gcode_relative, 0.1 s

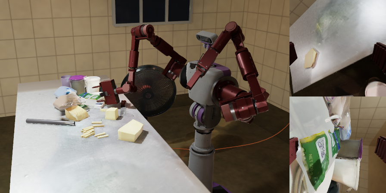R 524 -540 79, 64 -72 -26, 17 -20 96, 92. L 363 379 394, 65 1 -76, -48 -77 -42, 92. Base. Camera 1040 1416 789, -39 -86 -34, -91 41 0

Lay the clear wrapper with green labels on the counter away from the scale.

T1 G91 G1 X3.2 Y-3.9 Z0.4 A0.0 B0.0 C0.0 S86.2
